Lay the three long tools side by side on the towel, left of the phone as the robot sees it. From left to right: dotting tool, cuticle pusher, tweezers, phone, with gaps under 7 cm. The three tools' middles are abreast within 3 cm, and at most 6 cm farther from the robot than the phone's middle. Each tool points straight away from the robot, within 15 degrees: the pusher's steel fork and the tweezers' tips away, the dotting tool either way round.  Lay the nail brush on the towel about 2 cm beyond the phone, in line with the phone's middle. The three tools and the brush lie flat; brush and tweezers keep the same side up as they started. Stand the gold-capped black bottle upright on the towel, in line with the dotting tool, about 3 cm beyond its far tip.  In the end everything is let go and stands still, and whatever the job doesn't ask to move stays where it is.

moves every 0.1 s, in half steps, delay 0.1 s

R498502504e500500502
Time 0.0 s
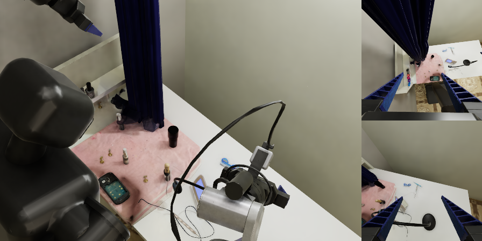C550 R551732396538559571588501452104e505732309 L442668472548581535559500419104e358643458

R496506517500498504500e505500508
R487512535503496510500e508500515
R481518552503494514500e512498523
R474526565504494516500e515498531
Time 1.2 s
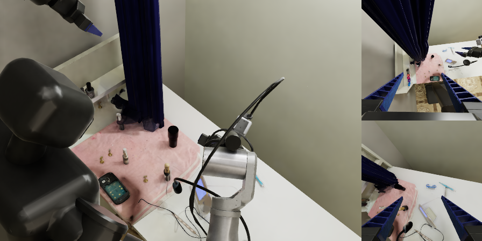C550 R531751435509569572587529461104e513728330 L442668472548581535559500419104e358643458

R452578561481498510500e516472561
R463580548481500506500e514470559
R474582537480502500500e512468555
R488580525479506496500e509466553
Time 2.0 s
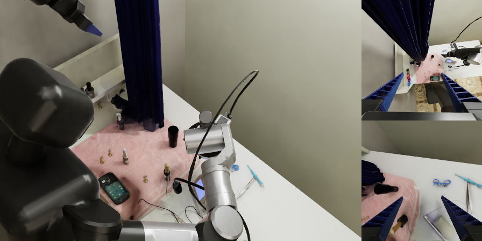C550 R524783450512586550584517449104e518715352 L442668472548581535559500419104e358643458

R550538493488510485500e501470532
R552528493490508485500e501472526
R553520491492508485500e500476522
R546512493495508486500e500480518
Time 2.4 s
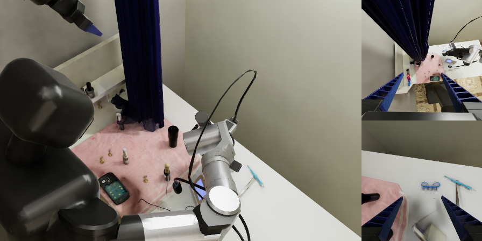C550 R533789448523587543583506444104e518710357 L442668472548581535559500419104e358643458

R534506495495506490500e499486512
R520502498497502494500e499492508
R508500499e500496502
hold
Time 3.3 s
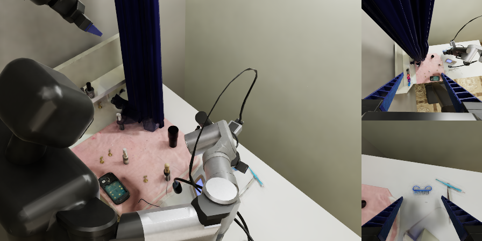C550 R539791448530586541581500441095e517708361 L442668472548581535559500419104e358643458

R511536509500502500487
R508524503
R508520503
R507518507
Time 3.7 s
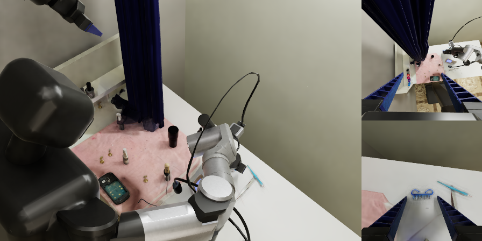C550 R541796450530586541580500440082e515710363 L442668472548581535559500419104e358643458

R504518504
R504516502
R502514502
R502512502
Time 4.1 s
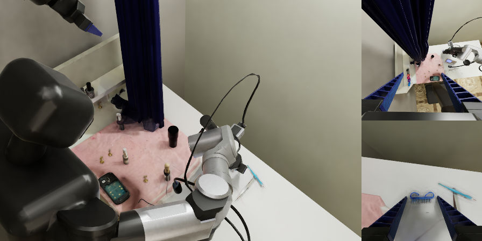C550 R542799451530586541580500440082e513712365 L442668472548581535559500419104e358643458

R502510504
R504512502
R502510502
R500506500498500500460
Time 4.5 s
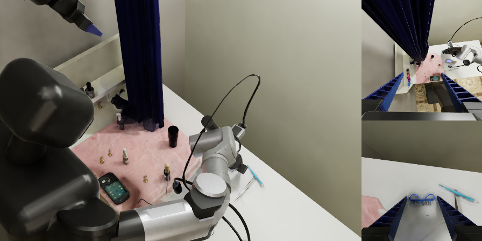C550 R542800452530586541580500440082e512713366 L442668472548581535559500419104e358643458

R498504500498500500460
R500502500500500500460
R500502498500500500460
R500502498500500500460
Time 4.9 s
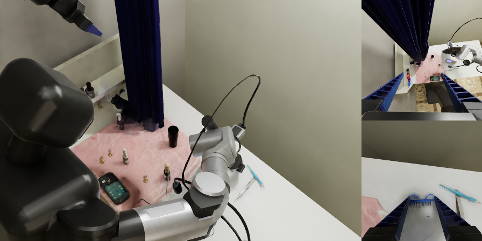C550 R542801452530586540580500439066e512713367 L442668472548581535559500419104e358643458

R500502498500500500460
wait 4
R494470499
R488438497
R466406503502502500490
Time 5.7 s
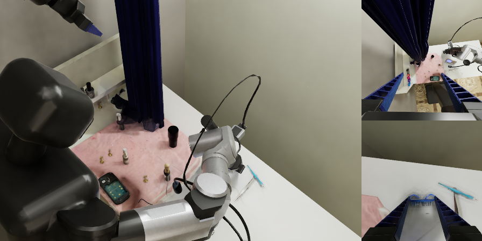C550 R541796451530587539579500439066e514710365 L442668472548581535559500419104e358643458

R444398502
R426400501502502502490
R421406498504504502490
R423424498
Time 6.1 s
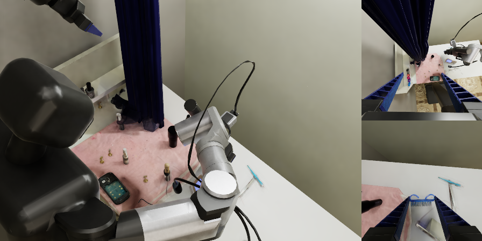C550 R528777449531587539576502435066e518702362 L442668472548581535559500419104e358643458

R429442497502500500490
R431458495502502500490
R431464497502502500490
R429474497502502502490
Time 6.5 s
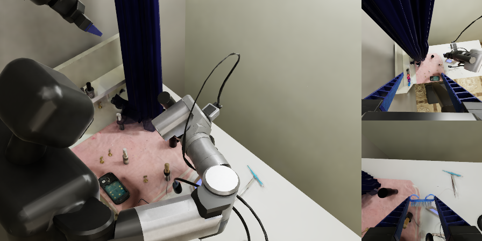C550 R515769447532587538574503433066e518698364 L442668472548581535559500419104e358643458

R427478497
R427486495502502500490
R427490495
R427498493502500500490
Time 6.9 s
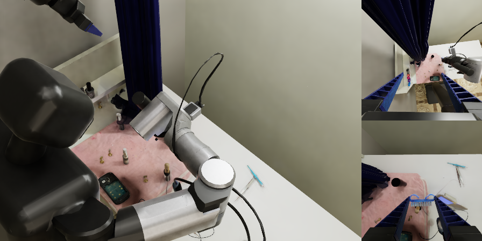C550 R500766446532587538572504431066e515698368 L442668472548581535559500419104e358643458

R427500493502502500490
R429508491500502500490
R429512493502502500490
R433520493502502502490
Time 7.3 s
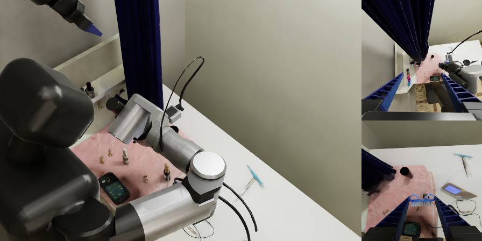C550 R488767444532586538570505429066e512700373 L442668472548581535559500419104e358643458

R433524493
R439534490500502500490e469504533
R439538492500504500490e465502536
R447542493
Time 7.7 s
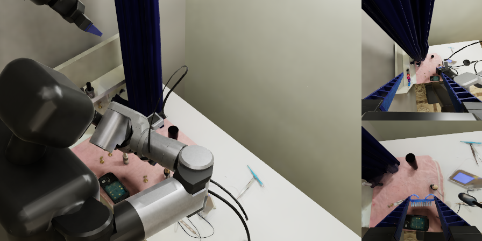C550 R473774442532587538568507427066e505704380 L442668472548581535559500419104e358643458

R451546495502502500490
R455554492
R455554492500504500490e464518524
R474532497e478500518
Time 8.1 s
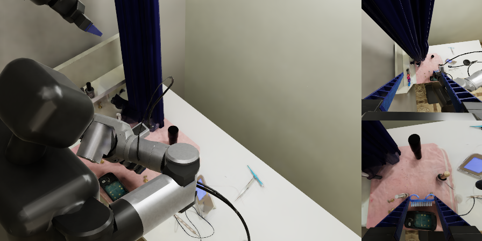C550 R463785441533586538566508425066e498708384 L442668472548581535559500419104e358643458

R482528500
R482532502502502500490
R476536496
R486522499
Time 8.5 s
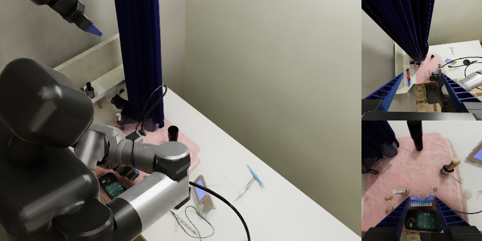C550 R459791441533586538565508425066e494711387 L442668472548581535559500419104e358643458

R494520501
R498520502
R498520500e494500505
R498516502e494498505
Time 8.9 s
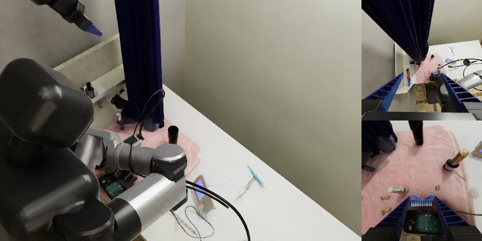C550 R458795440533586538565508425066e492713387 L442668472548581535559500419104e358643458

R500512502500502500490
R498508502
R498508502
R498508502
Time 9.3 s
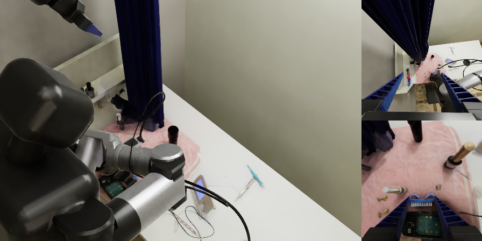C550 R458797440533586538564508424066e491714387 L442668472548581535559500419104e358643458

R500508502
R500508502
R500506502502498500514
R498502502502498500512
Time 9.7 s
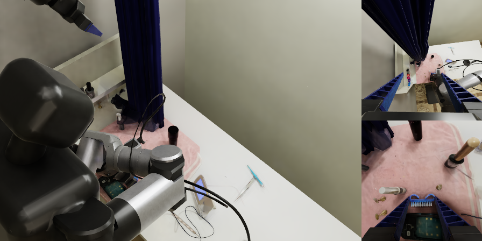C550 R458799440533586538565509424066e491714387 L442668472548581535559500419104e358643458

R498500502500500500510
hold
hold
hold
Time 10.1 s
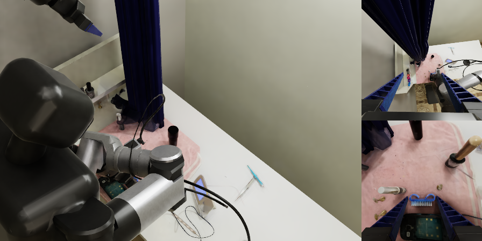C550 R458799440533586538564509424076e492714387 L442668472548581535559500419104e358643458

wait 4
R503482490500496502500
R504464479500494502500
R518446458501486506493
R528436441501478510493
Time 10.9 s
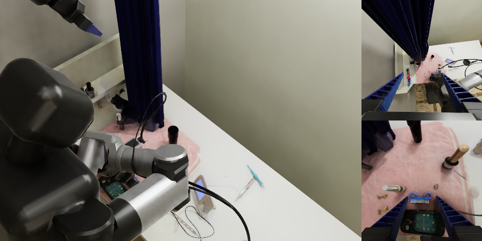C550 R459793436529587540568510427074e498710383 L442668472548581535559500419104e358643458

R538434434499468506473
R532434436498462502477
R533448444496464496466
R533460450493464493477
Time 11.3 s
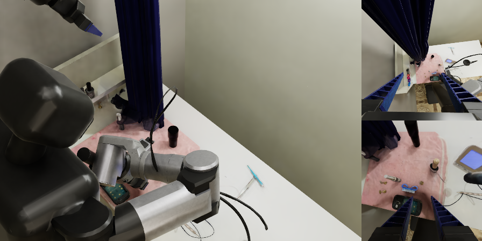C550 R467780424518588543583510445040e513699371 L442668472548581535559500419104e358643458

R538474454491466489477
R544486453489466487488
R545498451486468485492
R549504451488470485500
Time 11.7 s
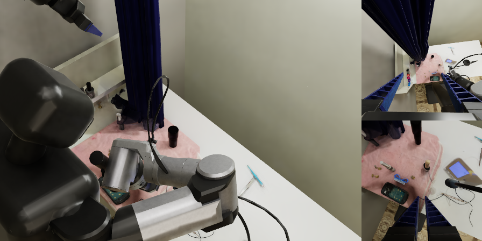C550 R476777414516590541594498467016e520689362 L442668472548581535559500419104e358643458

R545512451486468485500
R543518451486470483500
R540524456484472483500
R538528456484470483500
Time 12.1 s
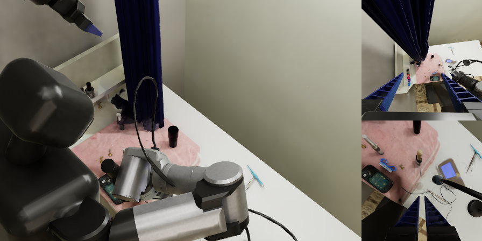C550 R485780405518592535598485490015e523686355 L442668472548581535559500419104e358643458

R538530460484472483500e506512479
R536536460482472484500e504524483
R532538463482474482500
R533538465484474482500
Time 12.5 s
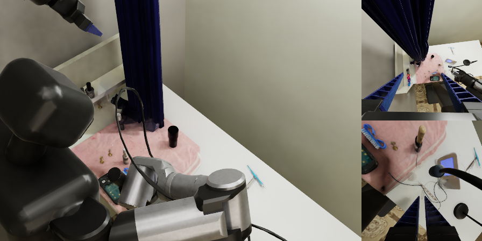C550 R492787398523593529595473512015e523689351 L442668472548581535559500419104e358643458

R527530469490470481500e503536486
R525524469494470481500e505546471
R517520470498470482500
R517516472502470482500
